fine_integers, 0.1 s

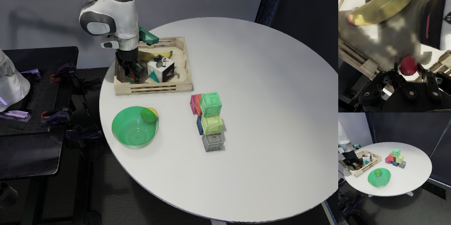R 433 81 27, 0 0 -100, 65 -76 0, 54. Camera 503 -663 783, 6 59 -80, 100 -10 1
43261,8115,2660,-29444,-10930,25,5422

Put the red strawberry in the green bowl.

43566,8188,2355,-29435,-10946,31,5027
